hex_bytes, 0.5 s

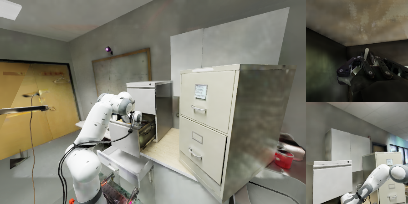R -214 654 919, -13 88 -45, -78 19 60, 29. Camera 734, -1 23 97, 100 5 0

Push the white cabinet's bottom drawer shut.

8067FD7C57F1808807FF0
